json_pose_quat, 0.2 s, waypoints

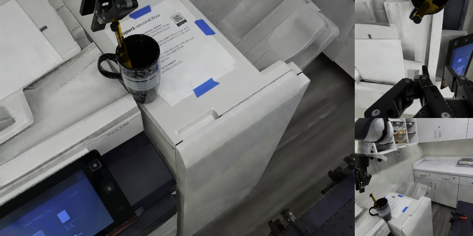R 603 243 323, 16 31 -94, -99 8 -15, 30. Camera 194 413 780, 37 -30 -88, -63 -77 0
{"arm": {"position": [0.603, 0.243, 0.323], "rotation": [0.168, -0.675, 0.716, 0.057], "gripper": 0.030}}

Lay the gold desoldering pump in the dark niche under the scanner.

{"arm": {"position": [0.612, 0.195, 0.288], "rotation": [0.238, -0.549, 0.789, 0.139], "gripper": 0.049}}
